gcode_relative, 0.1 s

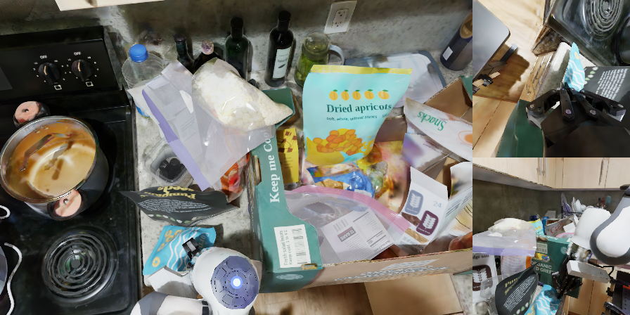R 376 254 126, 22 26 -94, 71 62 34, 5. Camera 217 167 1011, 44 3 -90, 9 -100 1

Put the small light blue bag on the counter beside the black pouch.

G91 G1 X0.9 Y0.2 Z-3.1 A0.0 B0.0 C0.0 S0.0
